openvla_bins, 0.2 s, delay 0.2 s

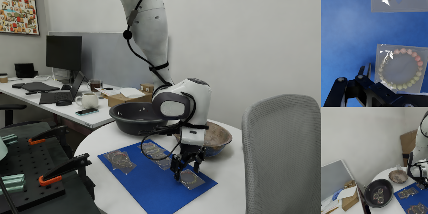R 95 246 688, -6 95 30, 80 -14 58, 88. Camera 447, 5 -95 -30

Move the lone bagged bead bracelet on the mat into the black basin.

128 128 128 128 128 128 255
